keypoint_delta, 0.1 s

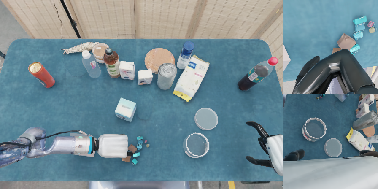R 344 618 81, -55 75 36, -6 -46 88, 102, tips -16 72 136, -21 160 137, -27 79 86, -39 82 70, -56 79 65. L -88 785 69, 6 99 -11, 98 -7 -17, 44, tips 10 94 118, 28 132 139, 30 80 88, 41 83 68, 58 79 64. Camera 846, 0 93 36, 100 0 0

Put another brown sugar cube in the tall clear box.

R500500500500502496500498504i500500500 L504505497506498499495500505t500500500i500499500m500500500
